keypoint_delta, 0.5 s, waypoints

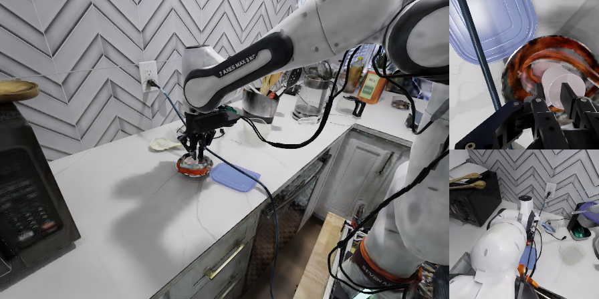R -64 431 616, 1 100 -1, -79 1 -61, 25. Camera 504, 4 55 84, 100 -7 0

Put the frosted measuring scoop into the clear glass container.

R496517503494501497501501503
